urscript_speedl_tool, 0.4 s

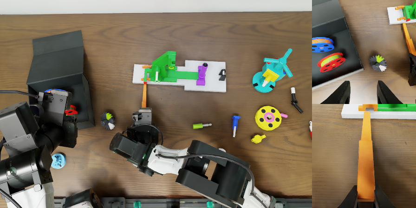R -58 887 255, -2 55 84, 100 2 1, 15. L -237 655 193, 10 75 65, 99 1 -16, 27. Camera 915, -2 94 33, 100 2 0

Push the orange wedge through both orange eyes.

speedl(in_tool([-0.002, -0.014, 0.001, -0.08, 0.01, 0.03]), a=5) # right
rq_move(255) # right
speedl(in_tool([0.000, 0.000, 0.000, 0.00, 0.00, 0.00]), a=5) # left
rq_move(180) # left
